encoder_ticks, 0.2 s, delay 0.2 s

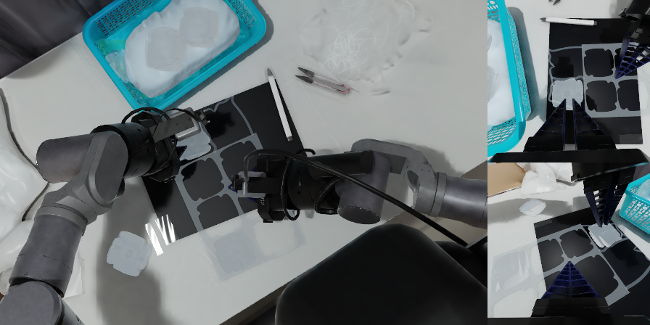R joints -1 -30 40 -109 -34 36 -114, 282 0 13, 42 66 -62, 84 -54 0, 0. L joints -69 36 -80 -62 -73 -50 -18, 399 34 29, -9 -49 -87, -99 17 1, 15. Camera 213 23 1243, 8 -5 -100, -55 -83 0
2035,1710,2505,812,1666,2458,753,0,1269,2459,1141,1346,1221,1484,1843,15

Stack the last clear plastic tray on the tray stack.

2035,1710,2505,812,1666,2458,753,0,1266,2448,1142,1357,1224,1482,1848,15
